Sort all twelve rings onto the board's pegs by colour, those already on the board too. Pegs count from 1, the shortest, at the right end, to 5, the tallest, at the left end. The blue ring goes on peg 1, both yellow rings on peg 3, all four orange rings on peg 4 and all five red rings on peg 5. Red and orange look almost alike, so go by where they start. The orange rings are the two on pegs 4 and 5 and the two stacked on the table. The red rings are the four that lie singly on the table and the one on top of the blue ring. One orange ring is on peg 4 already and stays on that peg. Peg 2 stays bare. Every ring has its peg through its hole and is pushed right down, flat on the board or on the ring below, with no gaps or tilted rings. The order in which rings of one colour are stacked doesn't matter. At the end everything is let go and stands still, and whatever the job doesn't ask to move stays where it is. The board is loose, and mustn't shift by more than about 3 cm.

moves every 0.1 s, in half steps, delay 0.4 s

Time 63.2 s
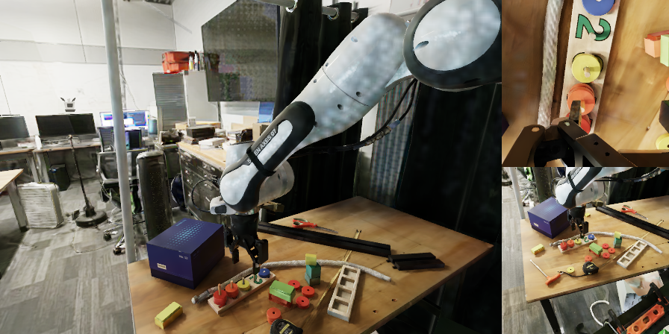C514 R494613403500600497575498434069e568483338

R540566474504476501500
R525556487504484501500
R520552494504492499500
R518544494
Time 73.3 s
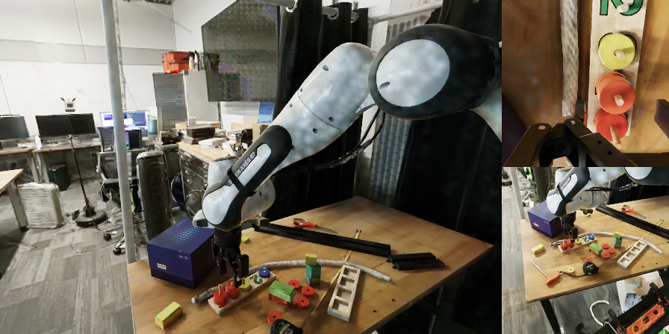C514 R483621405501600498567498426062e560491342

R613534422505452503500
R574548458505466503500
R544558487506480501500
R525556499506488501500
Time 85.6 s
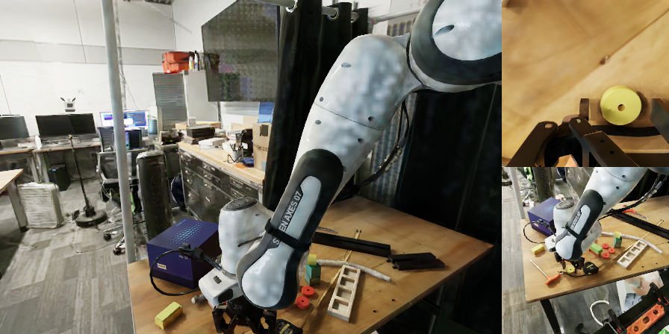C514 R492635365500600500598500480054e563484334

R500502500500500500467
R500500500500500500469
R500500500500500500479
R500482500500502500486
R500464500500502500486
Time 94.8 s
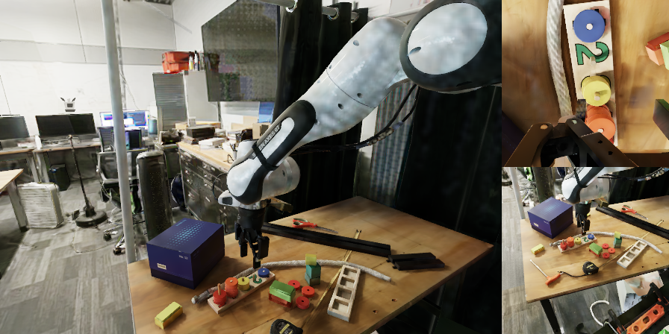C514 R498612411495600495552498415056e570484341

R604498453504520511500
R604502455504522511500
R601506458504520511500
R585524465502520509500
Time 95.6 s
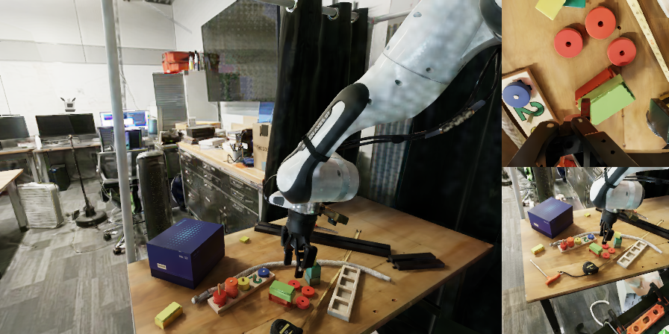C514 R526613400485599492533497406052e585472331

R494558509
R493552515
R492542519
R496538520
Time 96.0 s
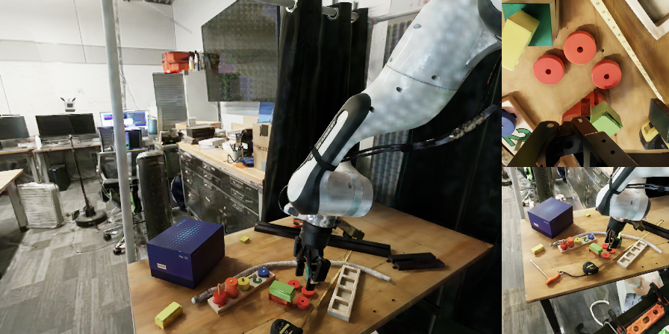C514 R531620397482598492527498404052e585473332

R500534518
R503530517
R503524515
R503522513
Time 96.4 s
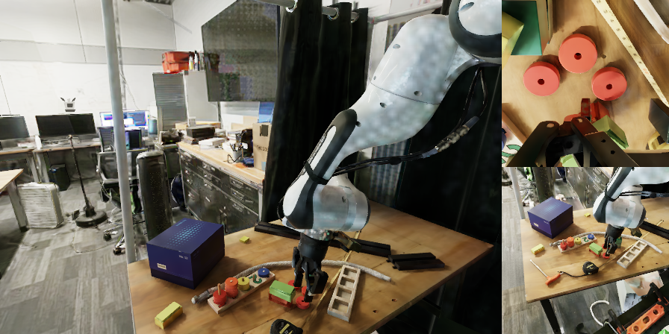C514 R530628396482598492527497404052e581476337

R504520509
R506520509
R506516509
R508510512
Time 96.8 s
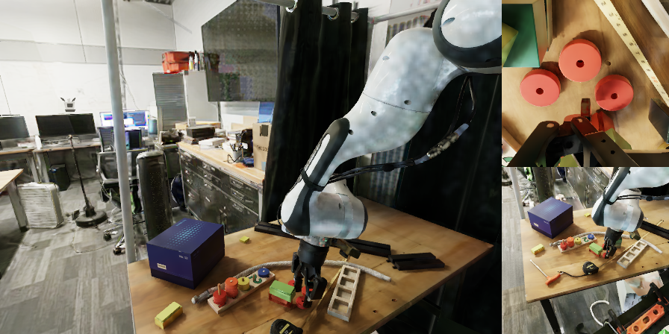C514 R530632396482598492527497404052e579479340

R506506511
R505502513506500499500
R503500513506500499500
R503500513506500499500
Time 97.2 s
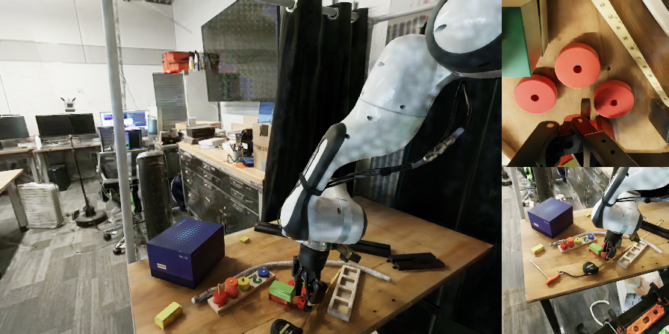C514 R530634396482598492527497404052e579480342

R504500509
R505502505
R503502503
hold
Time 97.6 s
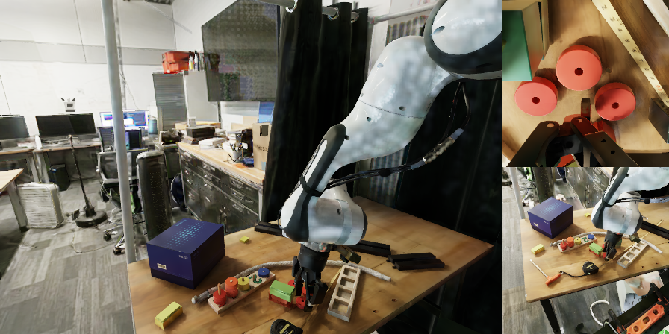C514 R530635396482598493527498404052e578480342

hold
hold
hold
R502500498500500500469
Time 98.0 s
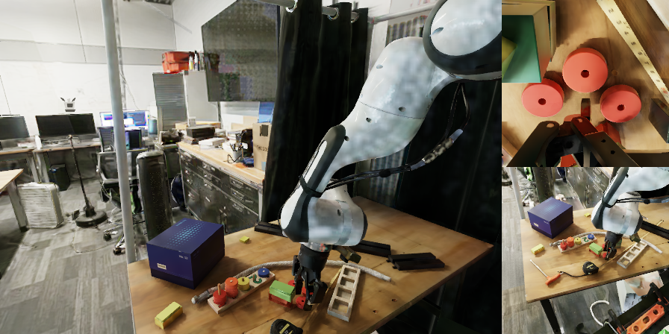C514 R530635397482598495527500404052e578480343

R502500498500500500469
R502500498500500500471
R502498498500500500480
R504478499500500500486
R508456500500500500486
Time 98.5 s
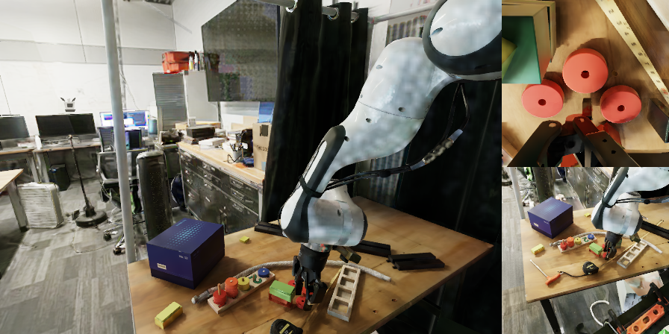C514 R530635397482598495527500404046e578480343

R518418502500500500486
R527384500
R522362494496500499490
R511354488496498499490
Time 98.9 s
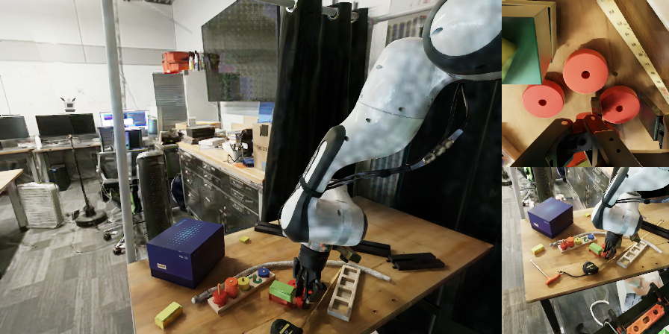C514 R530635398482598495527500404035e579480342

R457382481496490499490
R409416477496484499490
R368452476496478499490
R346478484495476497490
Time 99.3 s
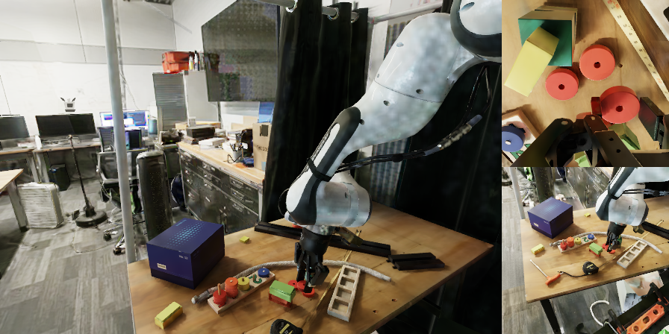C514 R532623401482598496529501404035e583475336

R340496493495476497490
R338508502495476497490
R339520509495476497490
R338524511493476494490
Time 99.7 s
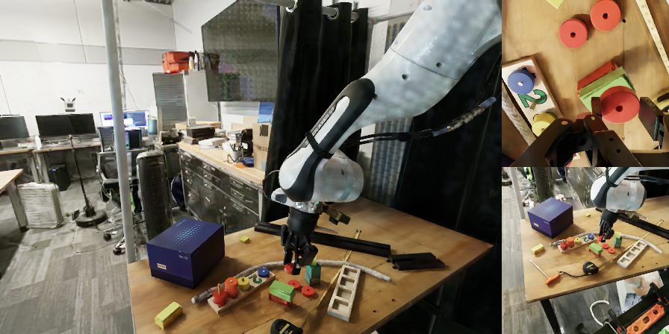C514 R520609399481598495539503408035e586472329

R352530512493478494490
R363534510495480495490
R394540510495484495490
R419544507495488495490
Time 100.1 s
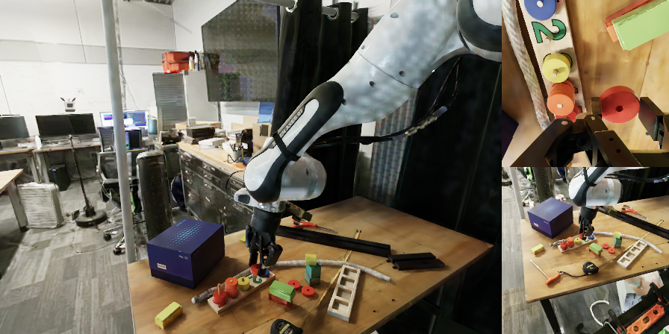C514 R497609398482598493552503415035e577477334

R450540506495494495490
R471534504497498495490
R484520501
R488508499
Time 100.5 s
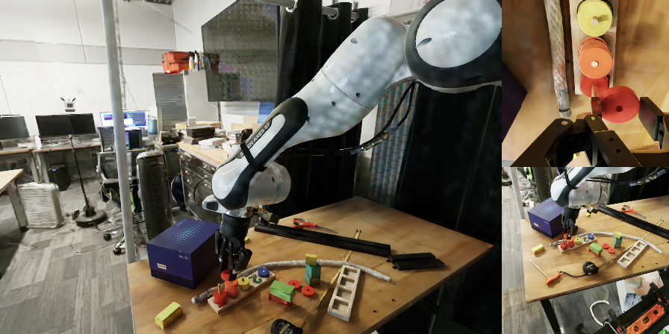C514 R479613399484598490561502421035e567485341

R488500498
R490496498
R491498496
R491498496
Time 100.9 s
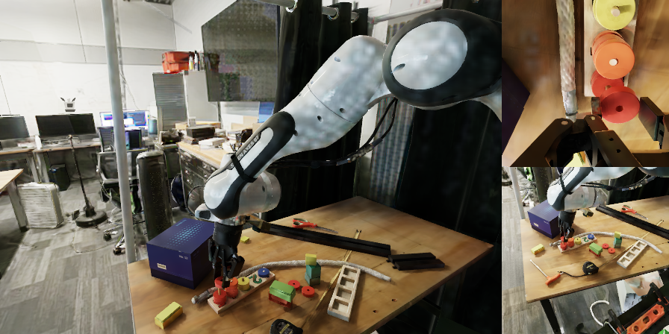C514 R476619400485598489563501422035e563490344

R493500494
R497500497
hold
hold
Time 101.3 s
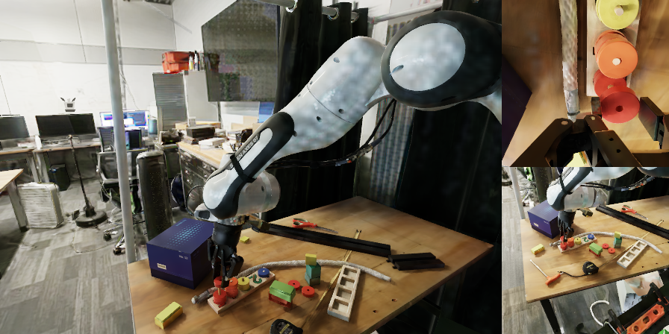C514 R475618400485598489563501423035e563490344

hold
hold
hold
hold
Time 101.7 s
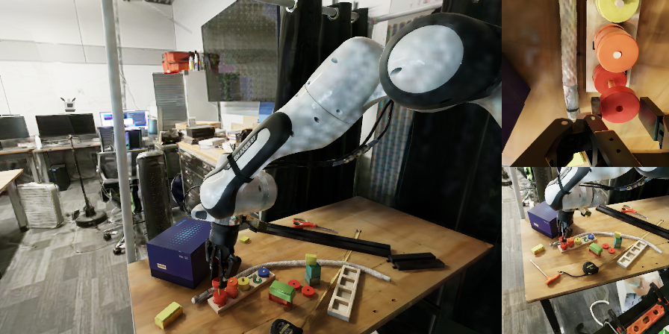C514 R474618399486598488563500422035e562491344

hold
R500506500
R498510502
R497516503498500500490
R497514505
R497510505
R497508503
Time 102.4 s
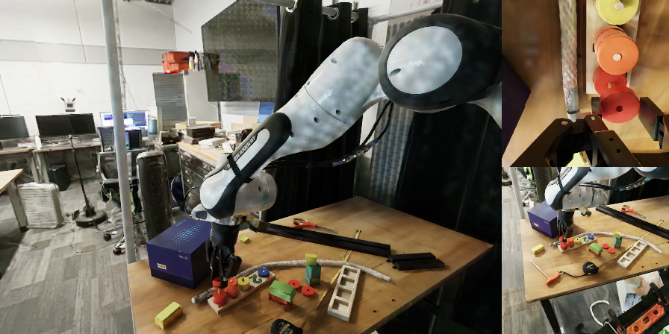C514 R474619399486598488563500422035e562491344

R498506502
hold
hold
hold
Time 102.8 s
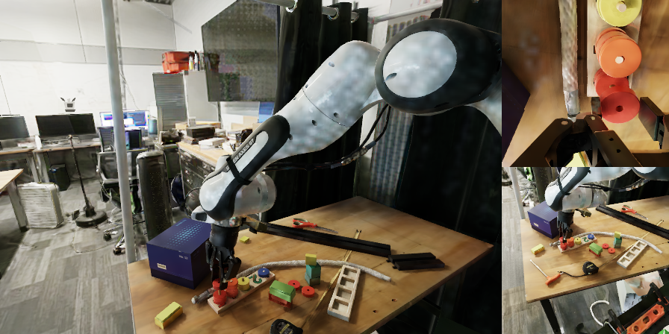C514 R474620400486598488563499422035e561492345

hold
R500514498498498500490
R502528498498498498490
R503536497497498497490
R502540498
R502528500
R500516502
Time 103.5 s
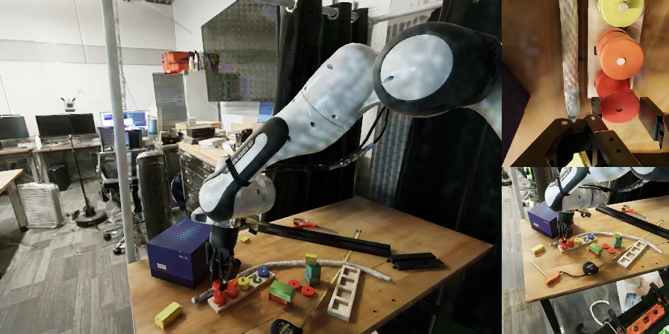C514 R474621400487598487563498422035e561493345

R499506504
R499500504
hold
hold
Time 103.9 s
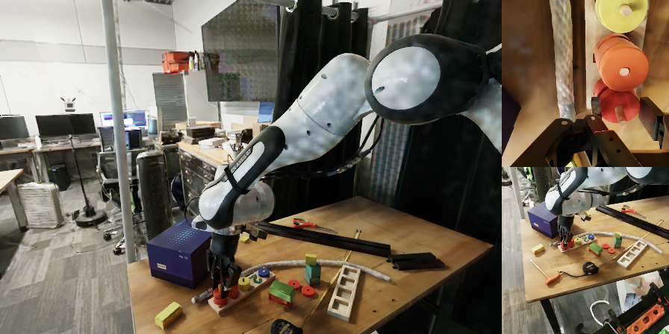C514 R475626399488598486563496422035e559495347

R500502502500498500517
R500502502500500500517
R500502502500500500522
R500500500500500500514
R500478500500500500510
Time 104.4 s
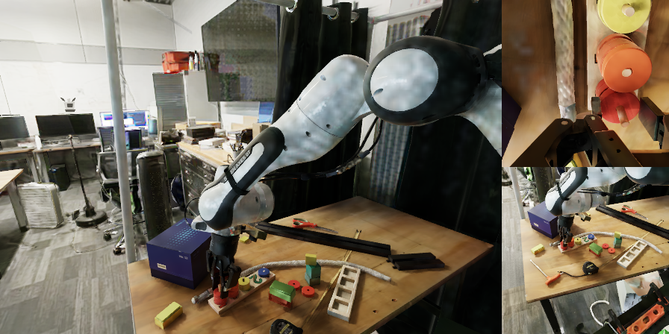C514 R474627399488598486563496422035e559496347

R500456500
R520426504500504498500
R540400504501508496500
R570404509502514492500
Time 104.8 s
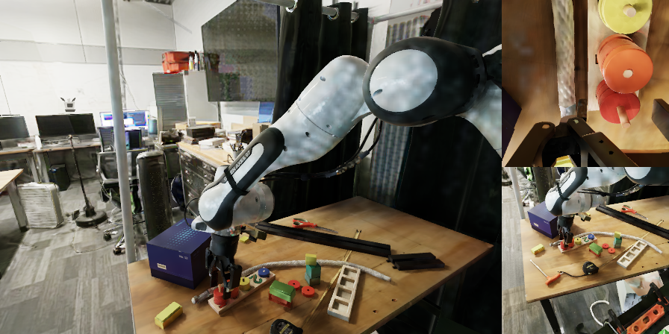C514 R474627399488598486563496422058e559496347

R592418507502520490500
R610440503502522490500
R593460493502518492500
R594470491502520492493
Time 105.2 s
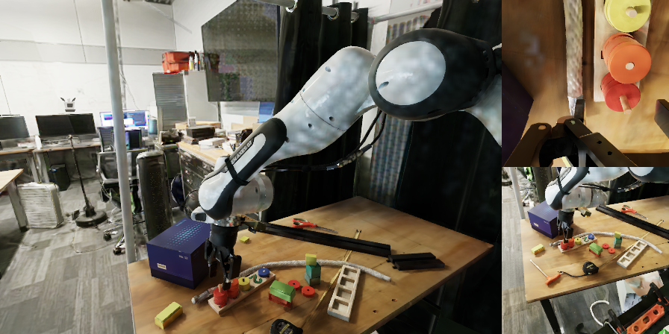C514 R475619402488598487562497422062e561493346

R595472494502522492493
R605472498504524491495
R587474496504520493500
R589480496503520495500
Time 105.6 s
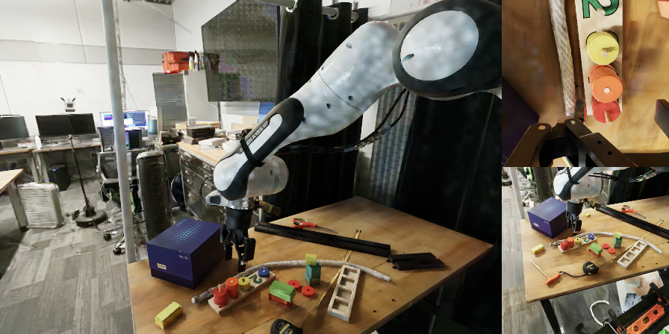C514 R486611407490599489556497417061e567486342

R591486497505520495500
R600492503505524495500
R582492499505520495500
R580504501507520495500
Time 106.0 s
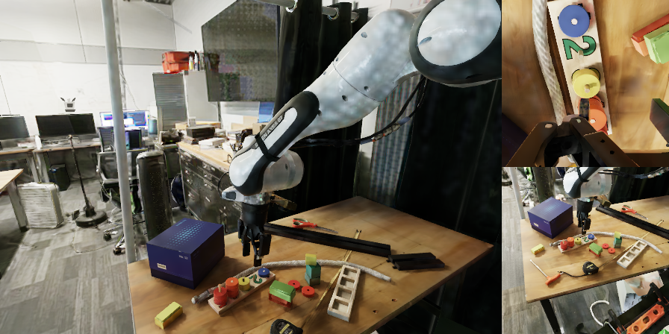C514 R498609409493599491549495413054e571482340

R577516502507522495500
R585528504509524496500
R567522500507520497500
R558536498507520497500
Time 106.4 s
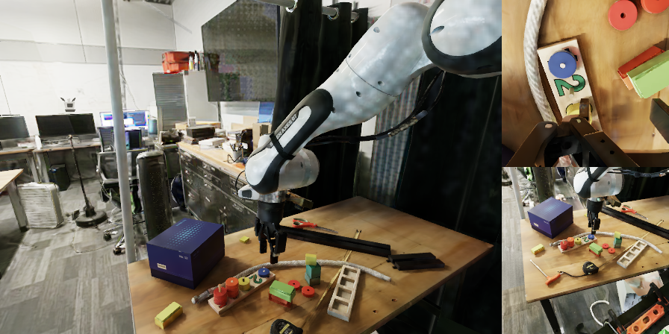C514 R510610412496600492542495409054e575480339

R546550497507522497500
R539560498507522497500
R529568500507520497500
R520566500507518497500
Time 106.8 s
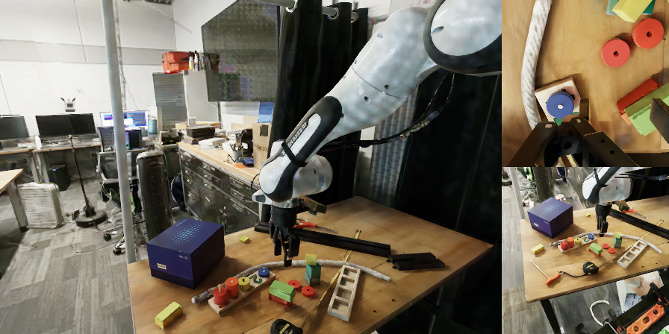C514 R521615415498600495533496406054e576480340

R512558501507516497500
R509548498505514497500
R507536495504510499500
R503528497504508499500
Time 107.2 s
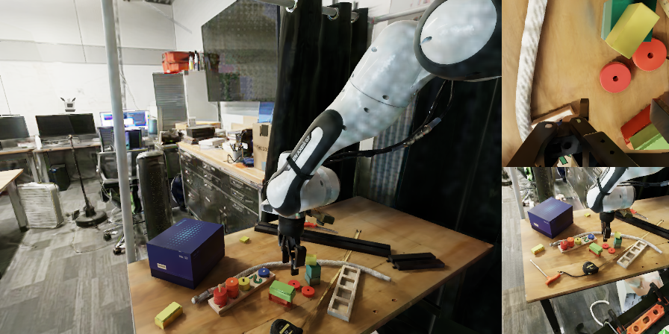C514 R525623415499600497527497404054e575481342

R501522496504508501500
R501518494504506501500
R502518492504506501500
R502518490504506501500
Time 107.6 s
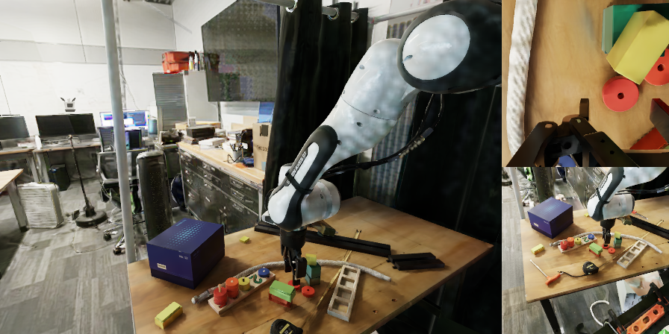C514 R527631415500600498523498403054e573485345

R502516490502506500500
R502510490502506500500
R500506492502506500500
R499500494503506503500
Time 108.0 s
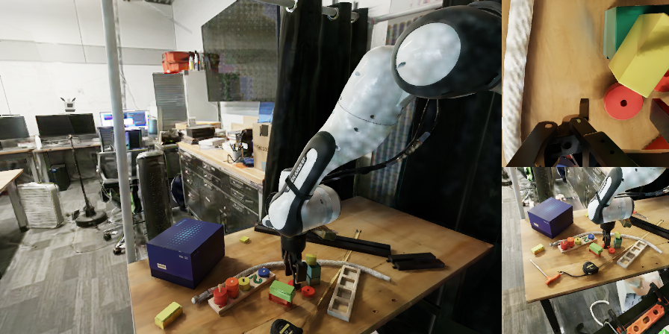C514 R527634416501600499523498403054e571486346

R497500493503506503500
R497498493503506503500
R500500492502506500500
R500500490502506500500
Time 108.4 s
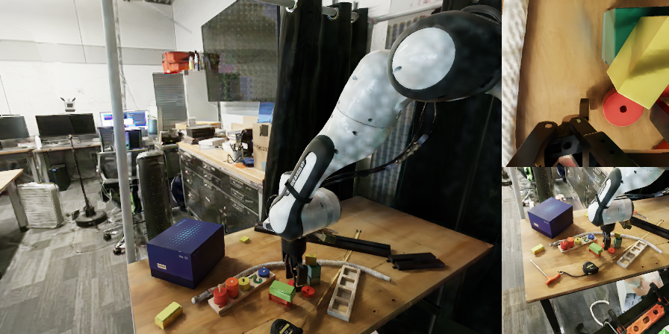C514 R528635415501600498523498403055e571487347

R500498490
R501496494
R503496497
R504494501
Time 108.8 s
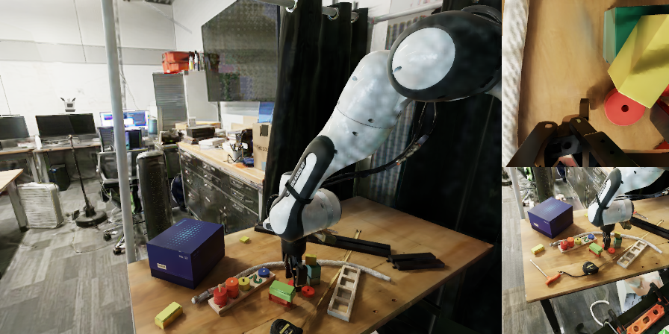C514 R527636415501600499521499402055e571487347

R504492501
R502492500
R502494498
R500496498
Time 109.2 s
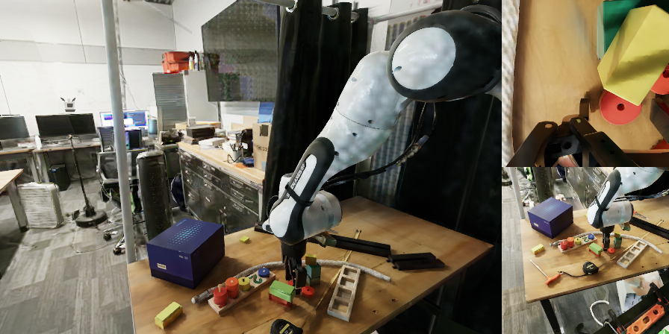C514 R527636414501600500520500402055e570487347

R501498496
hold
hold
hold
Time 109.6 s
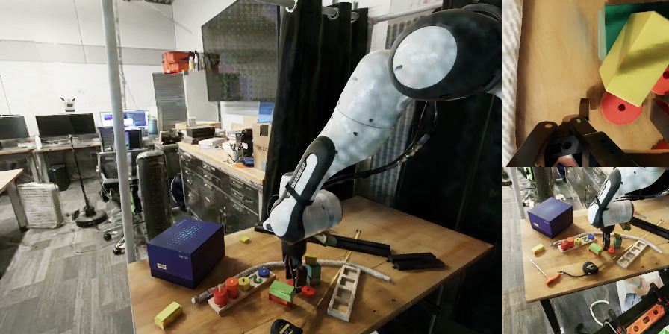C514 R527636415500600500520500402055e571487346

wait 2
R500500500500500500467
R500500500500500500467
R500500500500500500470
R500500500500500500478
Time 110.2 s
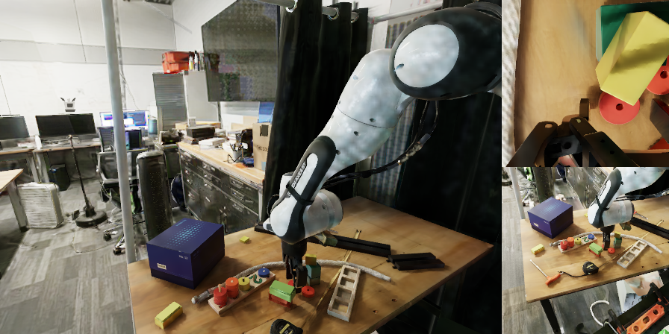C514 R527635414501600500520500402055e571486346

R500478502500500500486
R498458502498500500486
R492420509498500500486
R485392513
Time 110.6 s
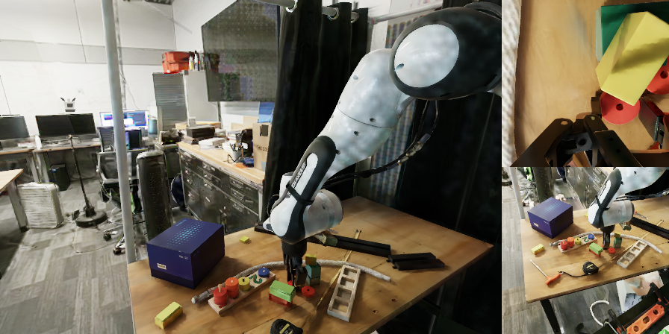C514 R527635414501600500520500402036e571486346

R462378506500492500490
R441378498500482500490
R408410479500472498490
R383442465501466496490
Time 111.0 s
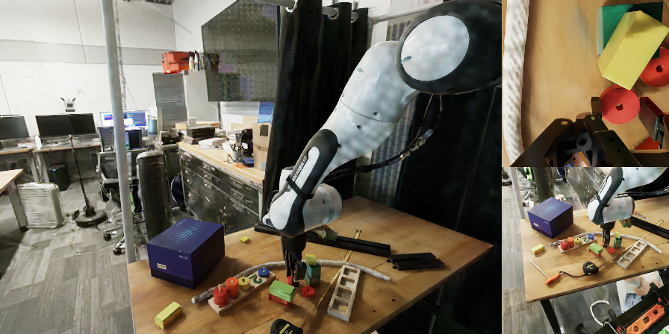C514 R527630415500600500520500402036e572484344

R364474457501460496490
R356496457499458496490
R355512463499458496490
R352526473499458496490
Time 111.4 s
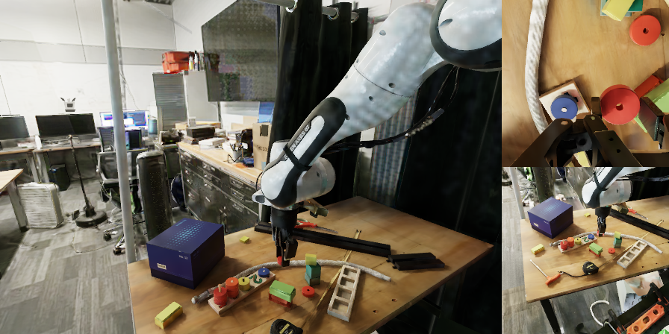C514 R517612413498600500527500404036e576478337

R365538482501462496490
R374546488501464496490
R402552498501470496490
R423554504501474496490
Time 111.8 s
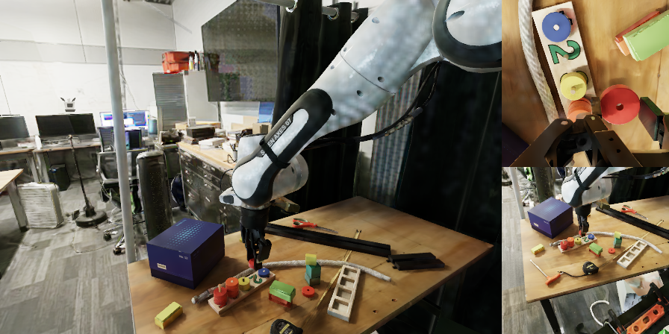C514 R496608403498600500545501411036e571479334

R452552514501482496490
R472548518499488496490
R481536521501492496490
R486526519500494498490
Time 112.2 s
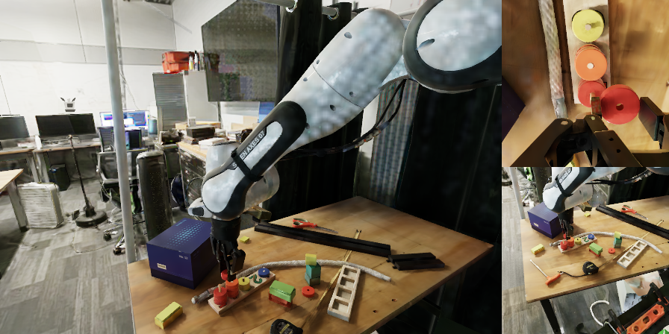C514 R480612397499600500559501419036e563485336

R486518517
R488514516
R488512516
R488514516
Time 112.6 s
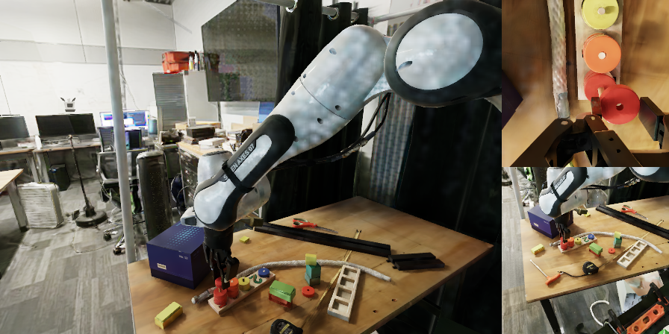C514 R476617397500600500562500422036e559489338

R491514514
R494512509
R497506505
hold
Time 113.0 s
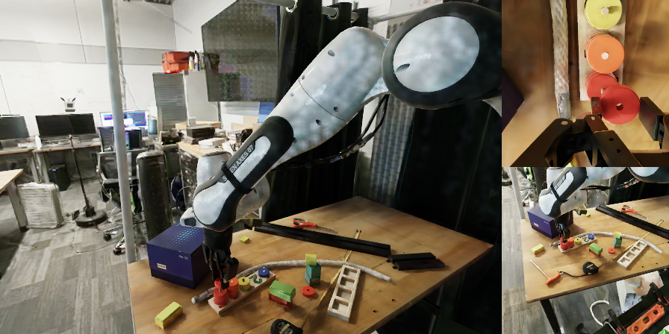C514 R476617398500600500563500422036e559490339

hold
R501496496
R503496497
R503498497
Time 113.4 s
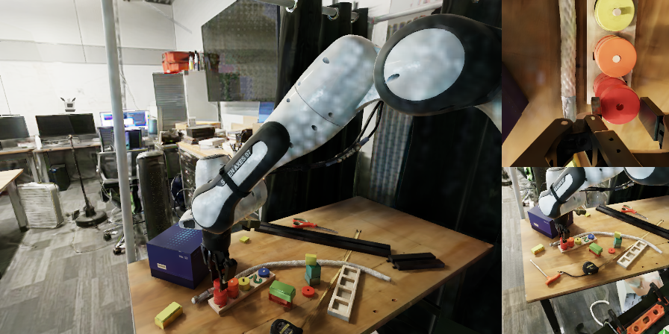C514 R475619399500600500564500423036e558491340

R503498497
R504498499
R504498499
R504498499
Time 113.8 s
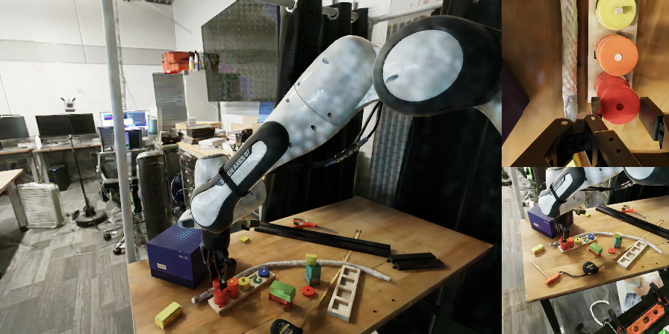C514 R475619399500600500564500423036e558492340

R504498499
R502504498
R500510500
R500514502498500498490
R500516502
R498514502
R495512503
R495510505
R495510505
R495510505
R495510505
R495510505
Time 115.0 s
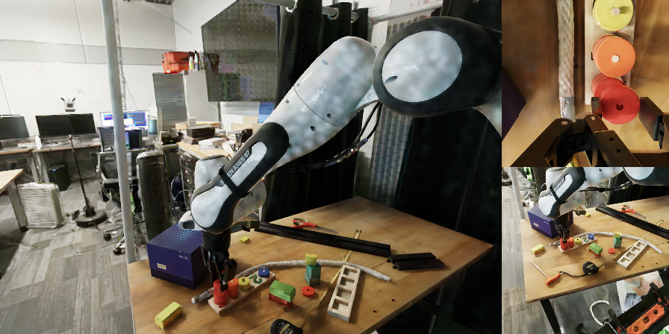C514 R475620399501600499564499423036e557492340

R495510505
R497508503
R497502503
R497494503
R498490502
R500490500
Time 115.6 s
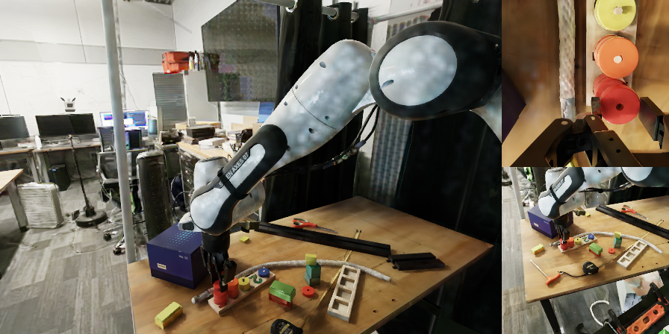C514 R475622399502600499564498423036e557493341

R502492498
R502494498
R503494497
R503494497
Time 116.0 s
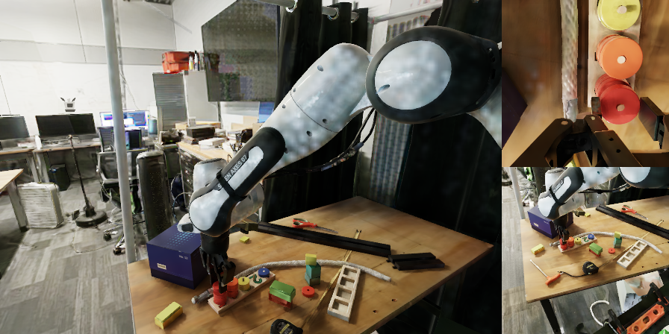C514 R474622399501600499564498423036e556494341

R505494497
R505496497
R505498497
R505500497
R505500495
R505500495
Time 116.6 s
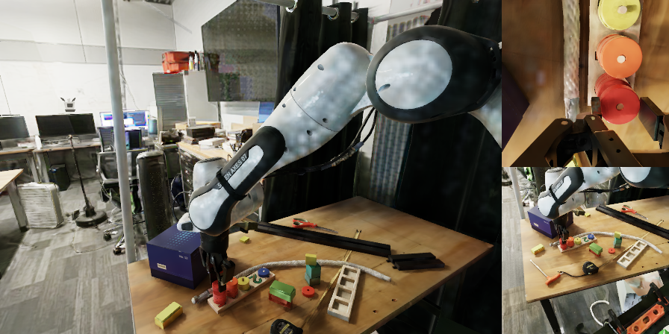C514 R474621400501600499564499423036e556494341

R505500497
hold
hold
hold
hold
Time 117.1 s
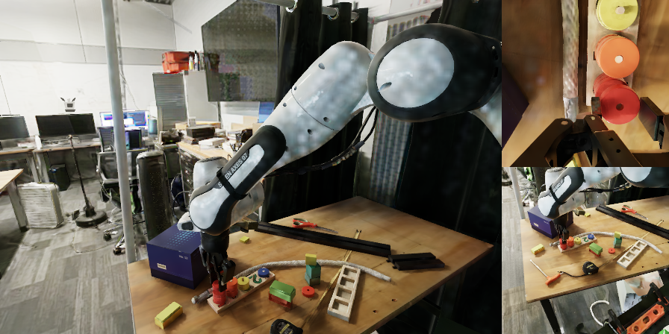C514 R474621399501600499564499423036e557493341

hold
R500516500
R502530498498500498490
R500528498
R498524502
R493520505
